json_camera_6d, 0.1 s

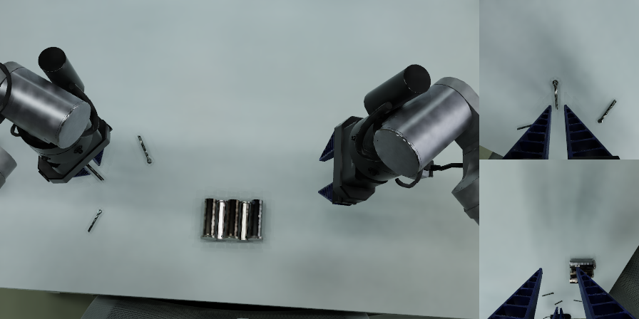R 131 24 1045, -25 23 94, -6 97 -25, 50. L -246 11 1123, 1 26 97, 70 -69 18, 20. Camera 1122, 0 -25 -97
{"right": {"position": [0.131, 0.024, 1.045], "rotation": [0.967, 0.120, 0.224, -0.062, 0.966, -0.250], "gripper": 0.050}, "left": {"position": [-0.246, 0.011, 1.123], "rotation": [-0.716, -0.672, 0.189, 0.698, -0.694, 0.179], "gripper": 0.020}}

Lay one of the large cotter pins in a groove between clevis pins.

{"right": {"position": [0.136, 0.025, 1.046], "rotation": [0.968, 0.125, 0.216, -0.069, 0.966, -0.251], "gripper": 0.050}, "left": {"position": [-0.249, 0.009, 1.123], "rotation": [-0.719, -0.670, 0.184, 0.695, -0.695, 0.186], "gripper": 0.019}}
